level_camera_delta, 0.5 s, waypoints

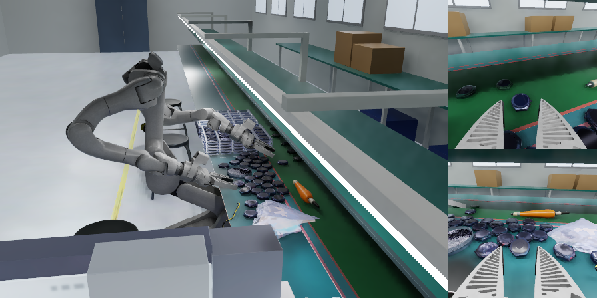R 35 751 1618, 90 38 22, 25 -1 -97, 64. L 250 743 1985, 87 47 -15, -17 -1 -99, 69. Camera 806, 0 34 94, 100 0 0

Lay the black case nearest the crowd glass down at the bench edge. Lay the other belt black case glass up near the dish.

R525515506500500500502 L526524498501501500501
